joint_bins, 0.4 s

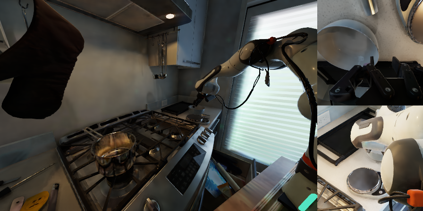R joints -28 48 12 -84 8 157 -45, 788 -242 108, 45 2 -89, -27 96 -11, 45. Camera -5 549 426, 87 -41 -29, -43 -90 0

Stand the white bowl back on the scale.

128 128 128 128 128 128 128 128
